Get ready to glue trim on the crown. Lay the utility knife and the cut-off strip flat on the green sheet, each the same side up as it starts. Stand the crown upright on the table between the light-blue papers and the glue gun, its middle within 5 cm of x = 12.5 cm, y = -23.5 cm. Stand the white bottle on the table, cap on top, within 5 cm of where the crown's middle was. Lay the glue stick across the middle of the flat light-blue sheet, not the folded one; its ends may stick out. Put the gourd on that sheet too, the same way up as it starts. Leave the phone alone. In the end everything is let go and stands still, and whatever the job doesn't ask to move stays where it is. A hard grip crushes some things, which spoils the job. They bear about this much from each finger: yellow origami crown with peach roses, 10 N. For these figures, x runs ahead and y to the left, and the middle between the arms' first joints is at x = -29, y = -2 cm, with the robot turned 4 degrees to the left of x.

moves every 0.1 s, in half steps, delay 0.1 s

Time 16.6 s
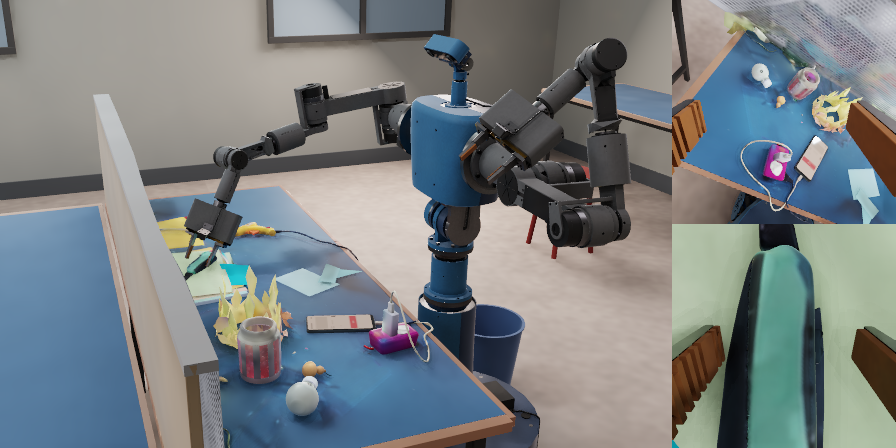C521 R408703718464585461407472526055 L567602587425560472441459570068

R497434501
R497484501
hold
hold
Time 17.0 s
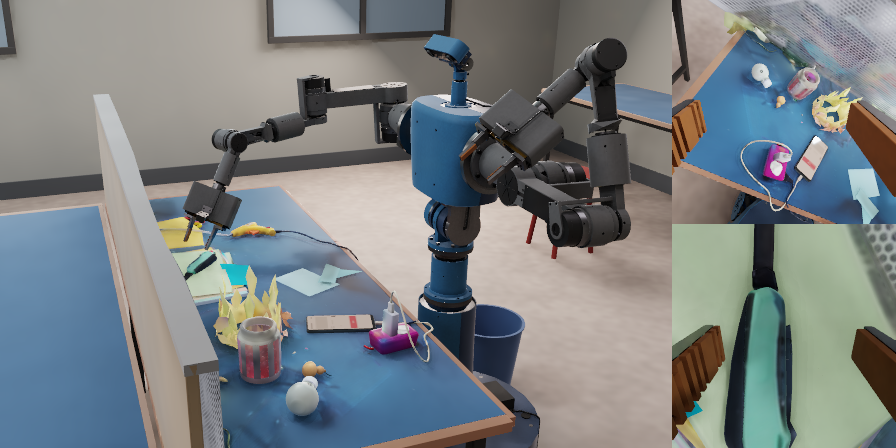C521 R407692718463585461408472526055 L567602587425560472441459570068

R504500499
R513502494
R524506487499498497500
R534508483497498497500
R546508479497498497500
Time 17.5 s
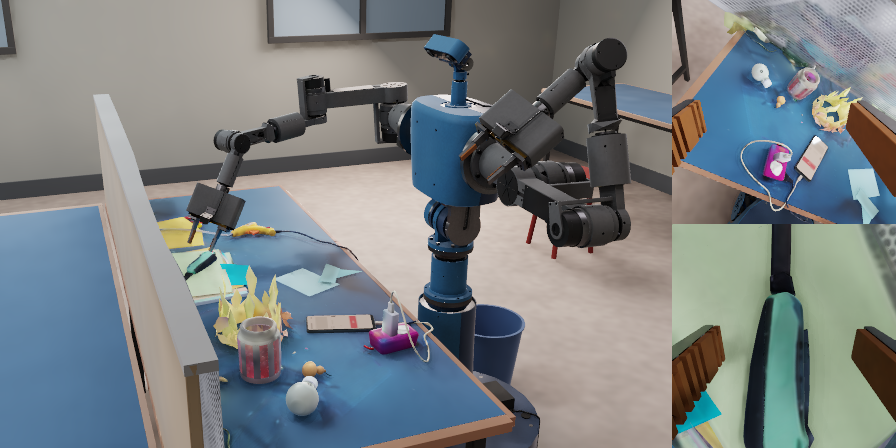C521 R412693716465585460407474526055 L567602587425560472441459570068

R557508478497496497500
R568510478495494496500
R578510478493494495500
R589506479493496495500
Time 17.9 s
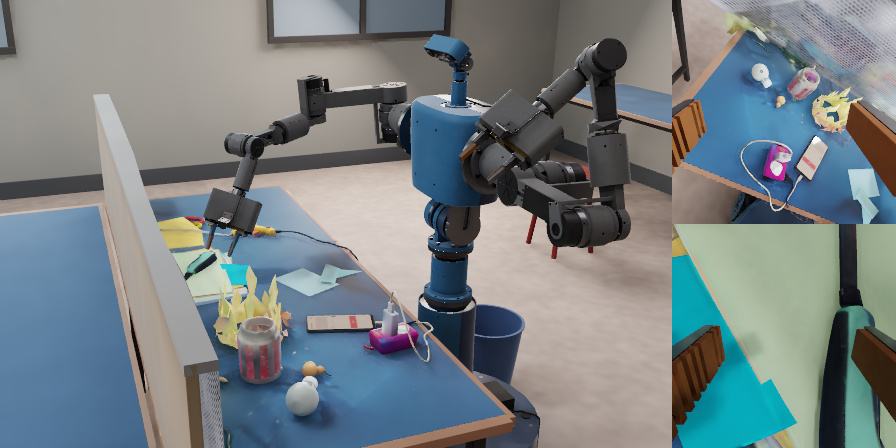C521 R426695711469584456405478524055 L567602587425560472441459570068

R598504483494494493500
R609502482492492493500
R612500485489494494500
R613498492489494494500
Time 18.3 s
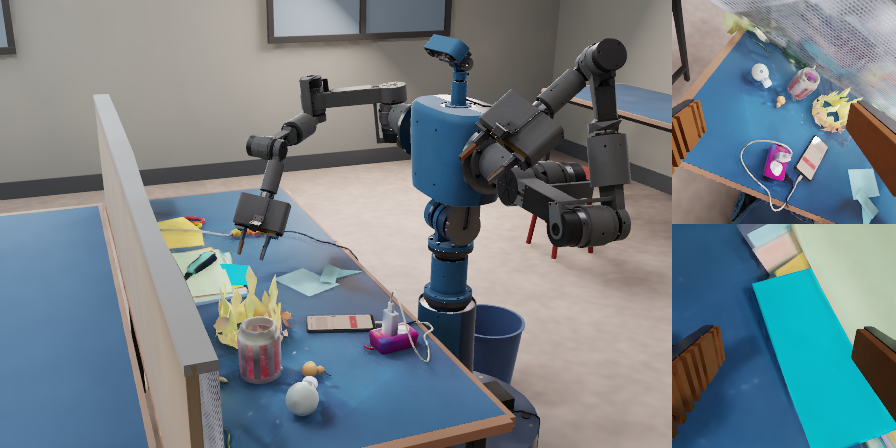C521 R448695706475583450404484521055 L567602587425560472441459570068

R618494498490492492500
R612490503490492492500
R609490506490494492500
R603488510492494493500
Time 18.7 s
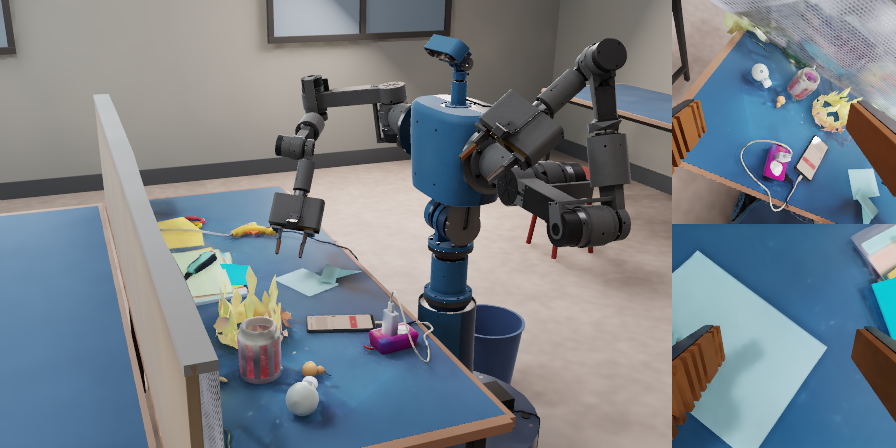C521 R474694706483580442402492518055 L567602587425560472441459570068

R594488511492494493500
R581488511494496493500
R564490511496496494500
R548492509495496496500
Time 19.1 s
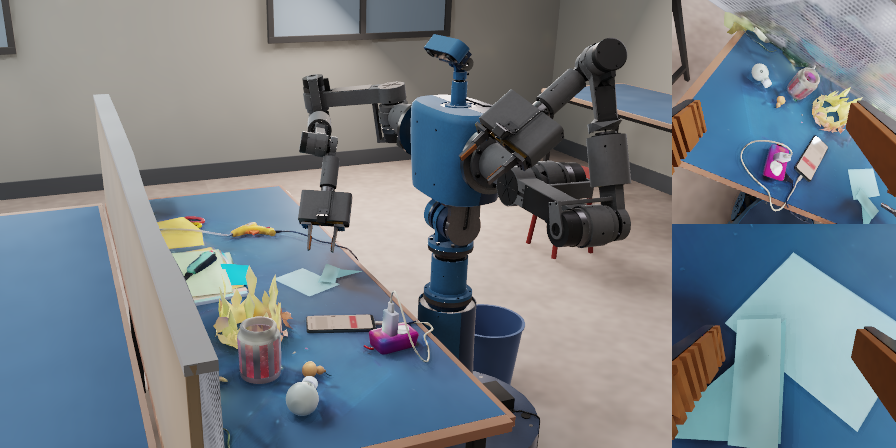C521 R494691708490577438401498514055 L567602587425560472441459570068

R526496505
R508498501
hold
hold
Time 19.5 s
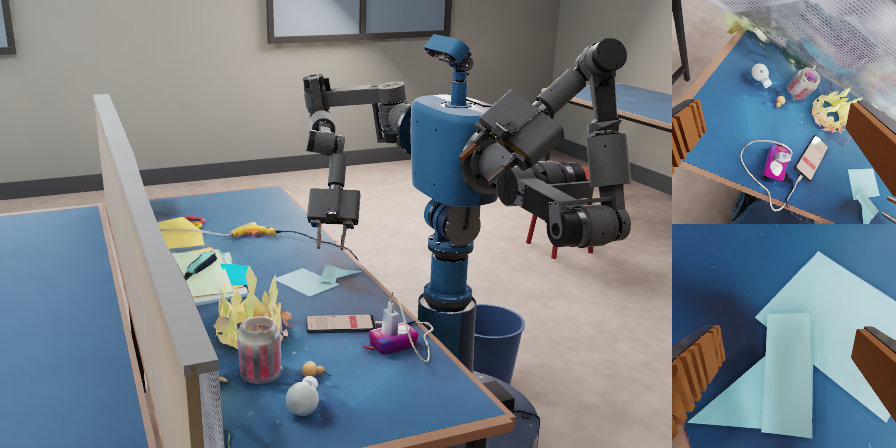C521 R498691709491577436401500513055 L567602587425560472441459570068

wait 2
R498522499
R494568498
R499602502
R507588505
R508540503
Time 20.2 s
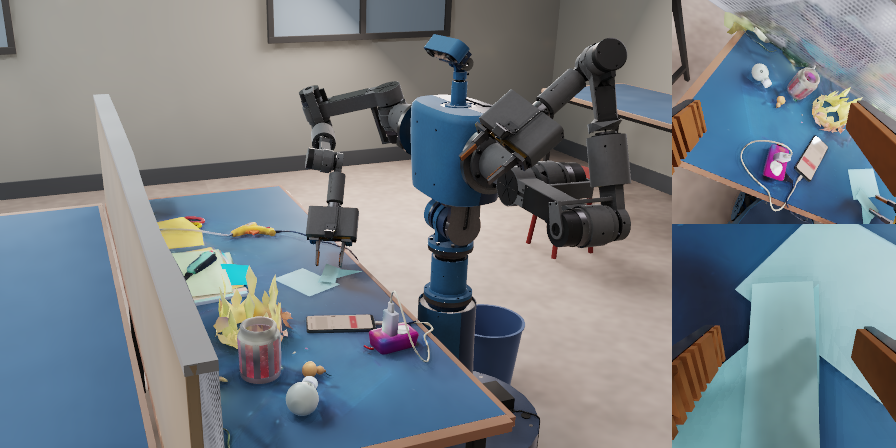C521 R498705709491577436401500513055 L567602587425560472441459570068

R504508499
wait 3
R500502500
R500504500
hold
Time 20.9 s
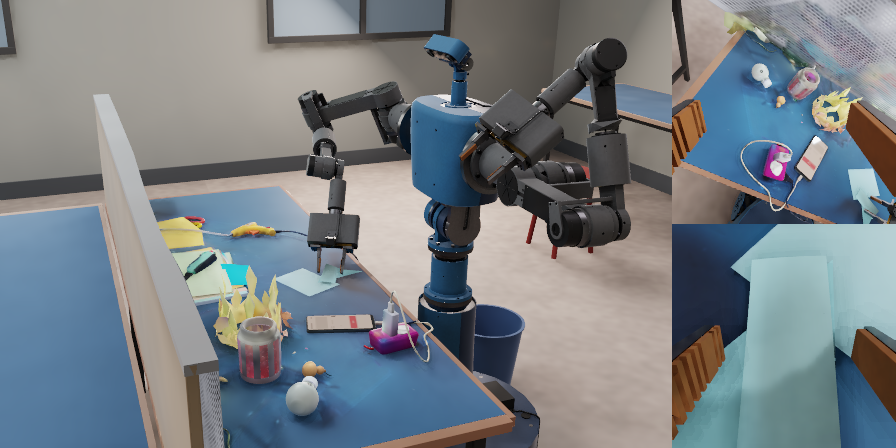C521 R498708710491577436401500513055 L567602587425560472441459570068

R500504500
R500504500
R500504500
R500504500
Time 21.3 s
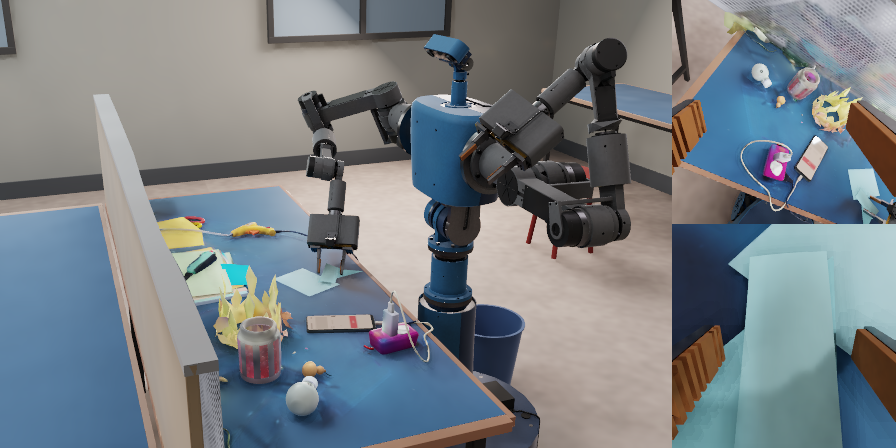C521 R498709710491577436401500513055 L567602587425560472441459570068

R500504500
R500500500
R500500500
hold
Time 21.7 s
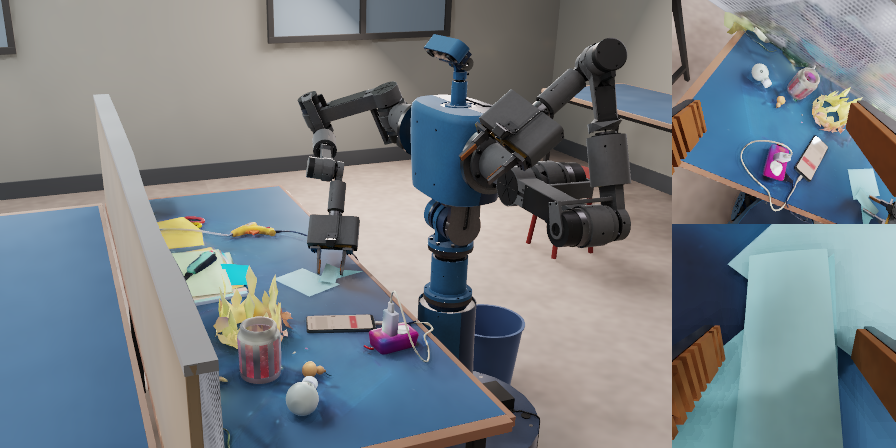C521 R498709709491576436401500513055 L567602587425560472441459570068

R500500500
hold
R500500500500500500495
R500500500500500500495
R500500500500500500491
R500498500500500500491
R499500502500500500491
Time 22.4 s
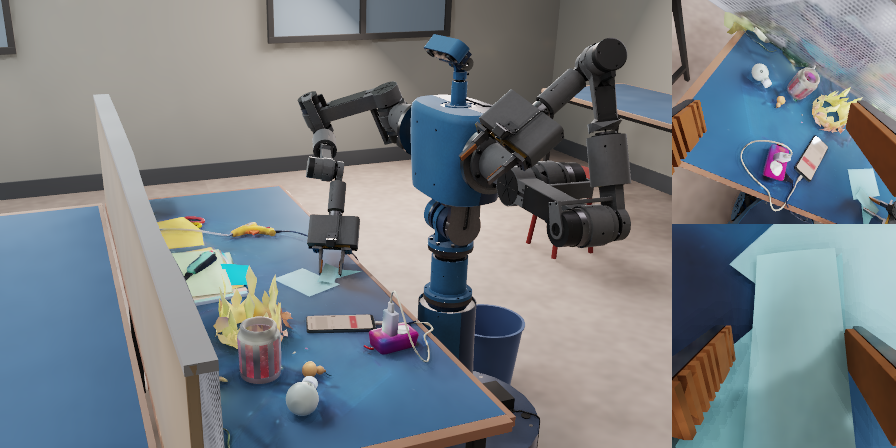C521 R498709709492576436401500513046 L567602587425560472441459570068

R500500500500500500491
R500500500500500500491
R500500500500500500491
R500500500500500500491
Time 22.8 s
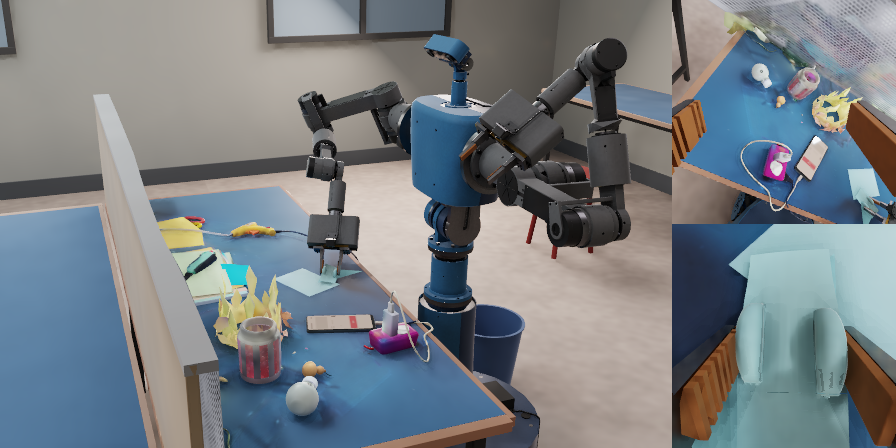C521 R498709709491576436401500513039 L567602587425560472441459570068

R500500500500500500495
R500500500500500500495
R500500500500500500495
R500500500500500500505
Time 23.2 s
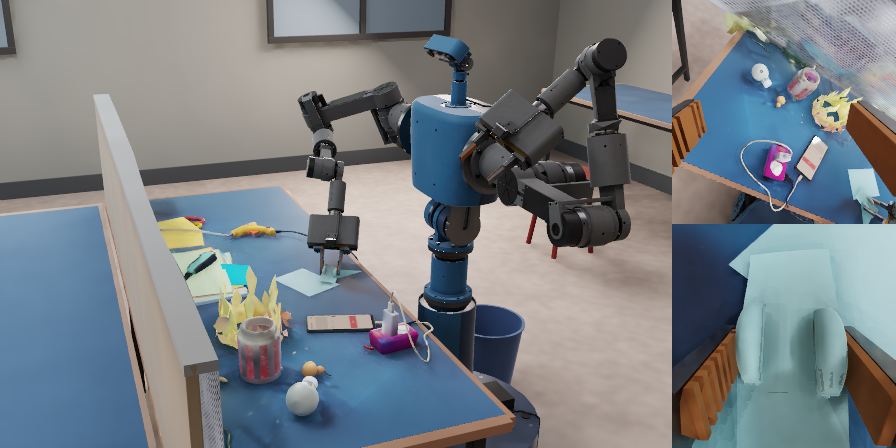C521 R498709709491576436401500513039 L567602587425560472441459570068

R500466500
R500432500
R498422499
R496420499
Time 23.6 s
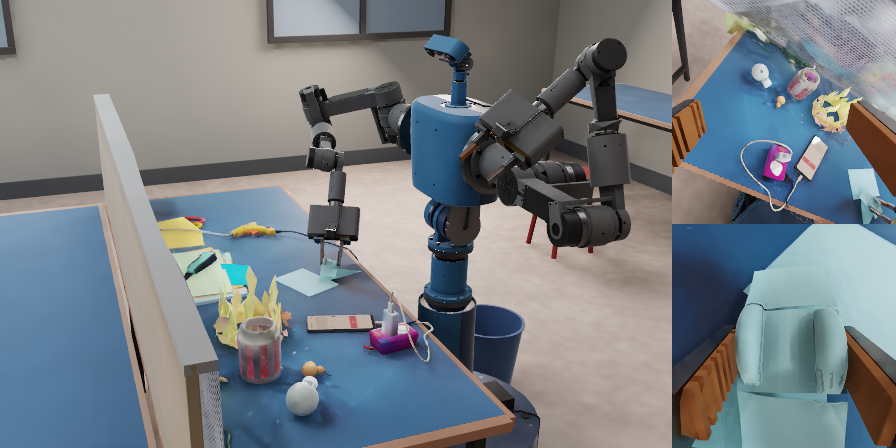C521 R498700709492576436401500513039 L567602587425560472441459570068

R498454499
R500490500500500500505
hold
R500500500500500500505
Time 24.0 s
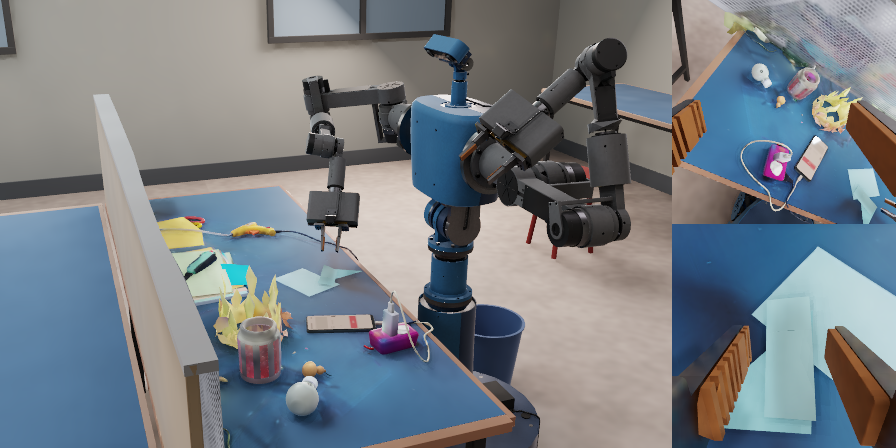C521 R498692709491576436401500513031 L567602587425560472441459570068

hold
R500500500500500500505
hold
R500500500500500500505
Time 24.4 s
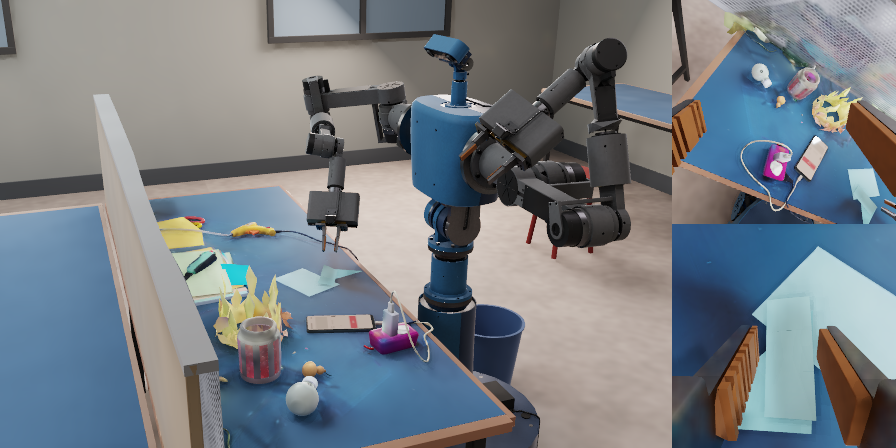C521 R498692709491576436401500513025 L567602587425560472441459570068

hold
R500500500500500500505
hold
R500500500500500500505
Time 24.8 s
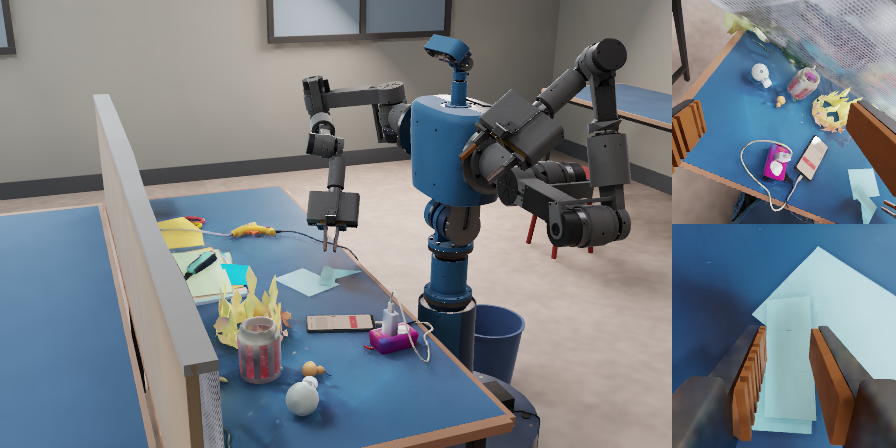C521 R498692709491576436401500513018 L567602587425560472441459570068

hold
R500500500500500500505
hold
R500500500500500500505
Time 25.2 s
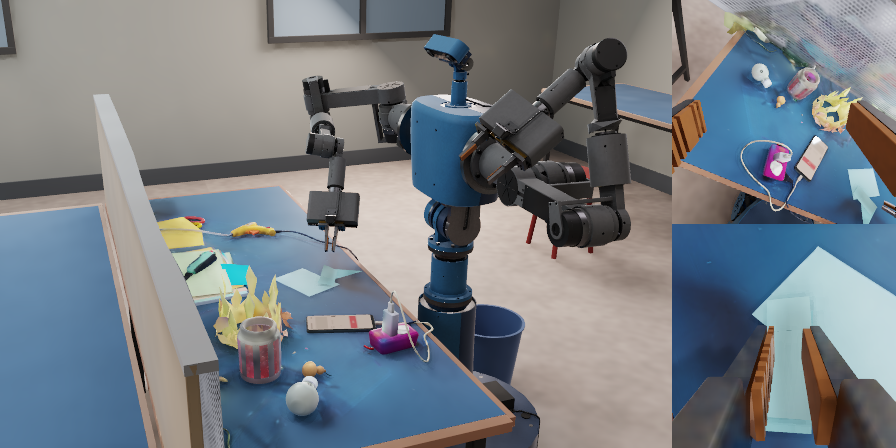C521 R498692709491576436401500513011 L567602587425560472441459570068

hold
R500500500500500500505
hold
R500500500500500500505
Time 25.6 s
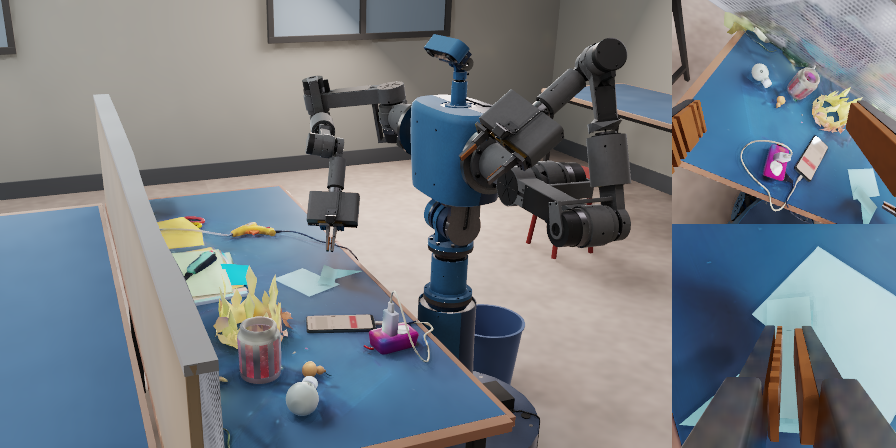C521 R498692709491576436401500513004 L567602587425560472441459570068

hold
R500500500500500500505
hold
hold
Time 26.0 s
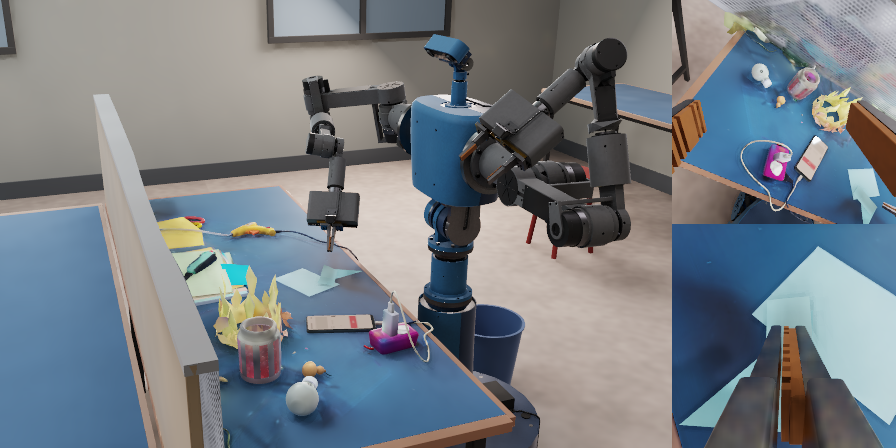C521 R498692709491576436401500513000 L567602587425560472441459570068

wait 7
R500500500500500500540
R500500500500500500540
R500500500500500500531
R500500500500500500515
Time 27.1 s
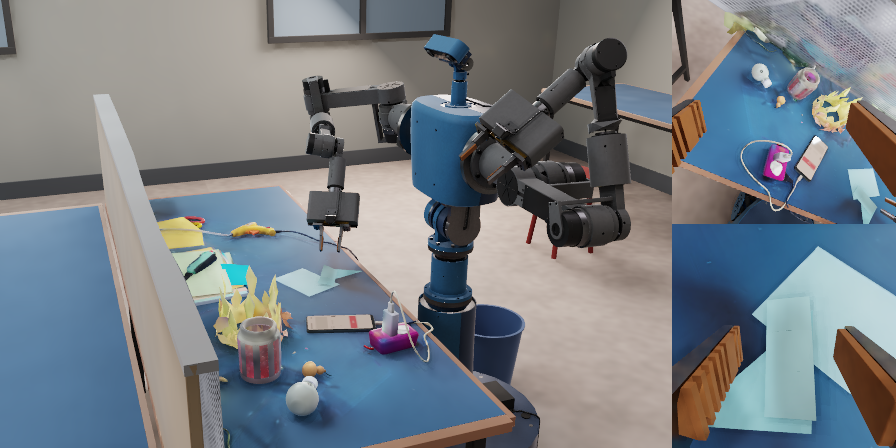C521 R498692709491576436401500513045 L567602587425560472441459570068

hold
hold
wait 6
R498510495502500501500
R491534484510498502500
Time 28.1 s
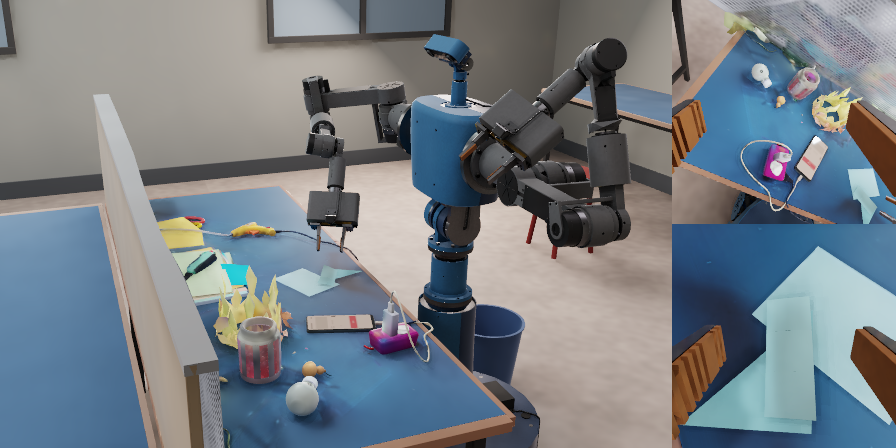C521 R498693709491577436401500513055 L567602587425560472441459570068

R491556473518498502500
R497566467522498504500
R505560470520496503500
R508538479513496500500
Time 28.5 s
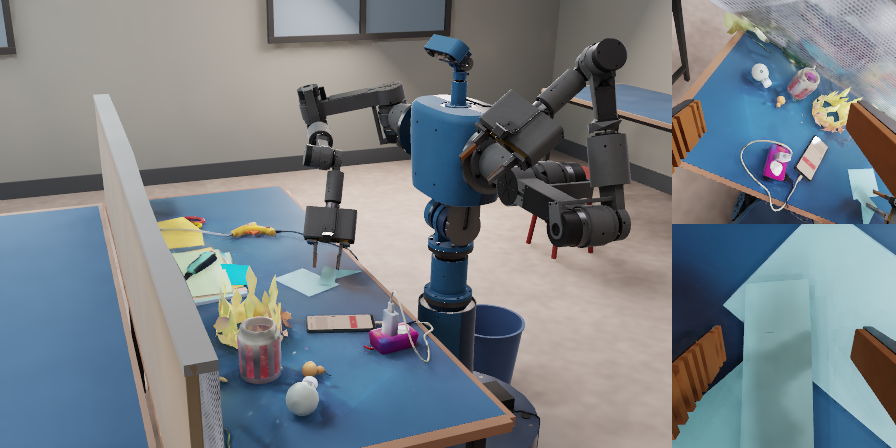C521 R496705704490584447401496512055 L567602587425560472441459570068

R505514491
hold
hold
hold
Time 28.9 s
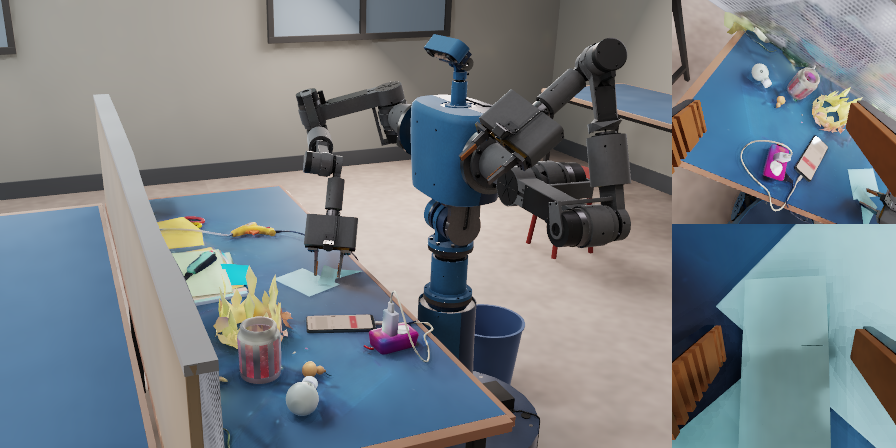C521 R496708702491586450401495510055 L567602587425560472441459570068

hold
R500502500
R500504500
hold
R500504500
R500504500
R500504500
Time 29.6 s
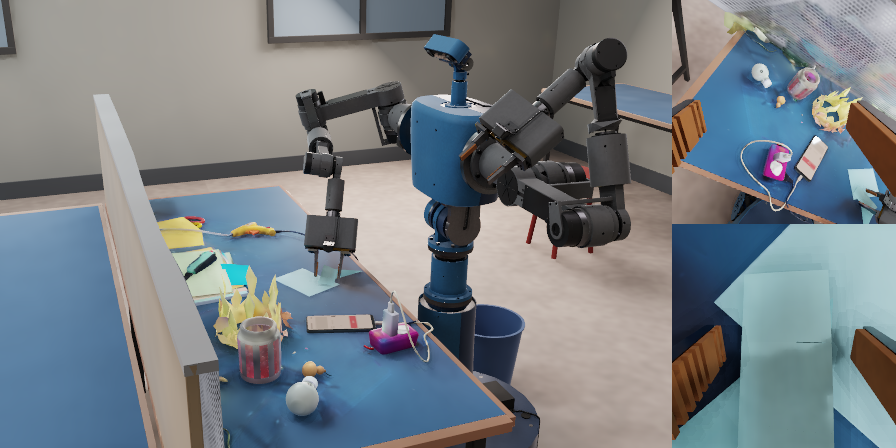C521 R496709703491587451401495511055 L567602587425560472441459570068

hold
R500504500
hold
R501504498
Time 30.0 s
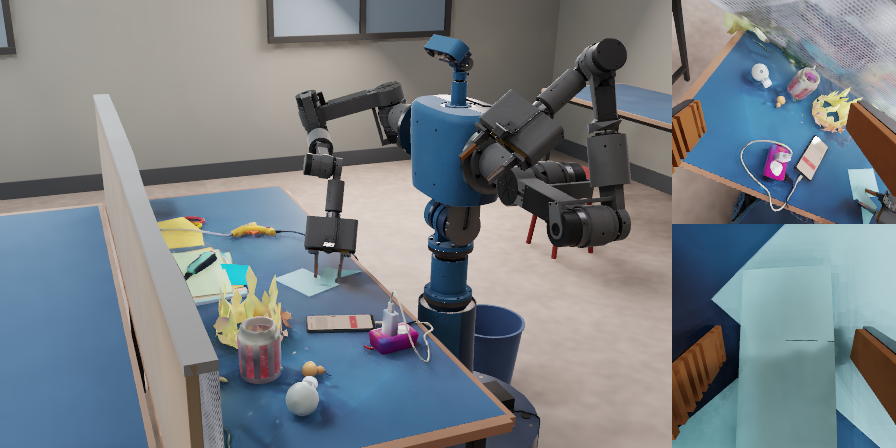C521 R496710703491587451401495511055 L567602587425560472441459570068

R501504498
R500500500
R500500500
R501496503
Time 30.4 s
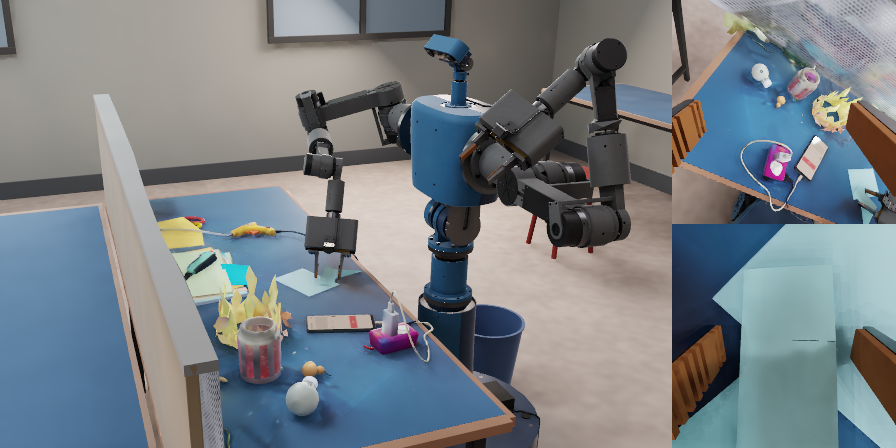C521 R497710703491587451401495510054 L567602587425560472441459570068

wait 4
R500502500
R500504500
hold
R500504500
R500504500
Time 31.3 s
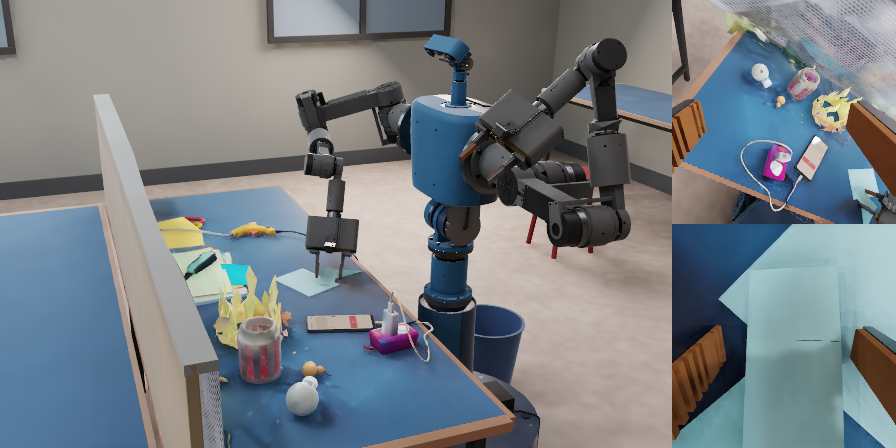C521 R497710703491586451401495510054 L567602587425560472441459570068

R500504500
R500500500
R500500500
R499500502
R499498502
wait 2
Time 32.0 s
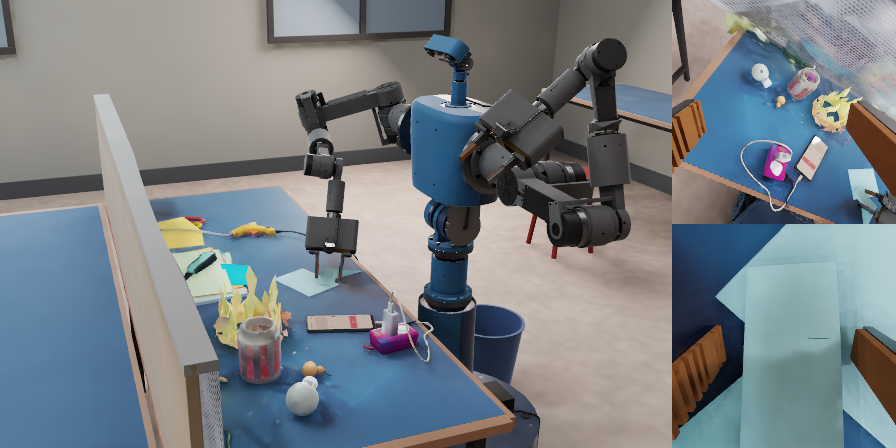C521 R497710703491586450401496510054 L567602587425560472441459570068

hold
R500500500500500500495
R500500500500500500495
R500500500500500500493
R500500500500500500493
R500500500500500500493
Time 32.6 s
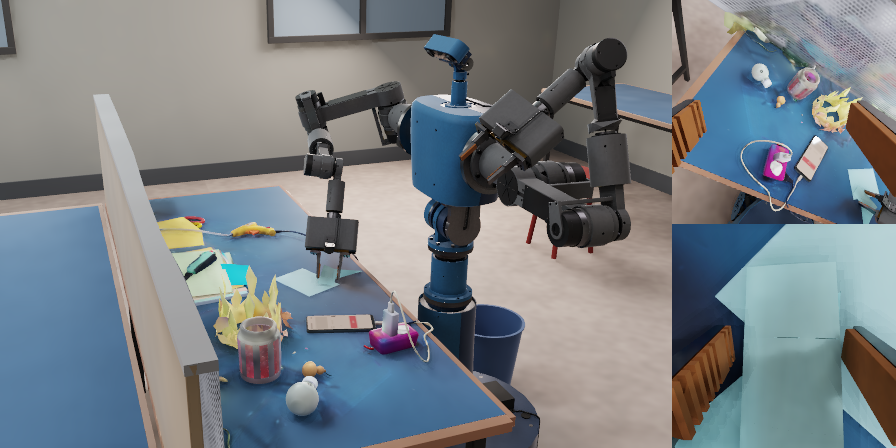C521 R497710703491586450401496510046 L567602587425560472441459570068

R500500500500500500493
R500500500500500500493
R500500500500500500493
R500500500500500500493
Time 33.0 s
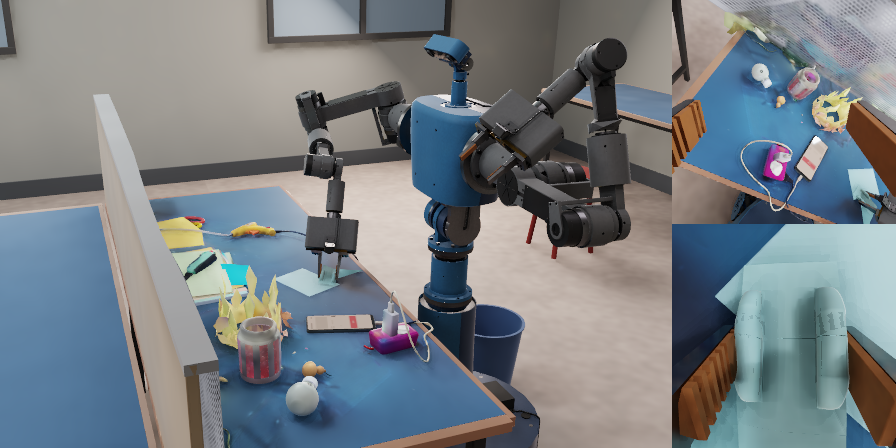C521 R497710703491586450401496510039 L567602587425560472441459570068

R500500500500500500495
R500500500500500500507
hold
hold
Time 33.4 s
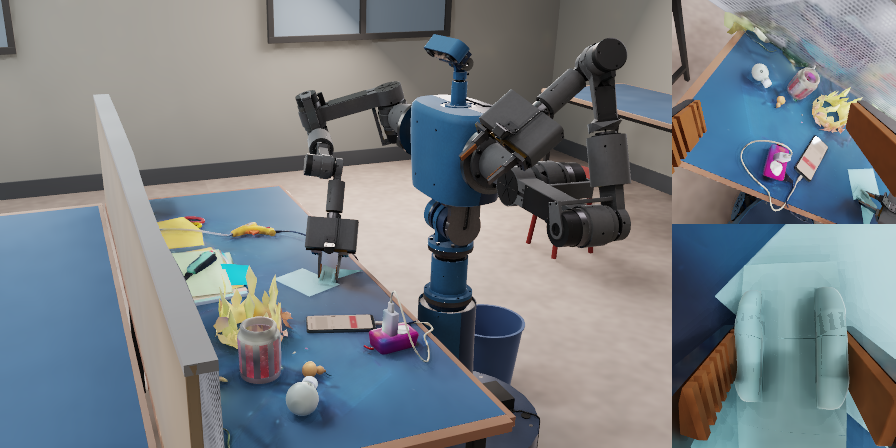C521 R497710703491586450401496510039 L567602587425560472441459570068

hold
hold
R500452500
R500404500
R498438499
